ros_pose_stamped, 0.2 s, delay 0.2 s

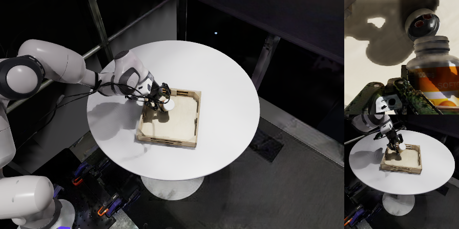R 666 36 65, 26 -44 -86, 96 4 28, 56. Camera 198 -454 1017, 40 38 -84, 69 -72 0
pose: {position: {x: 0.6663, y: 0.0360, z: 0.0646}, orientation: {x: 0.692, y: 0.672, z: -0.060, w: 0.258}}
gripper: {position: 0.0556}

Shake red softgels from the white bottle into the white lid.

pose: {position: {x: 0.6677, y: 0.0354, z: 0.0643}, orientation: {x: 0.693, y: 0.670, z: -0.063, w: 0.257}}
gripper: {position: 0.0153}
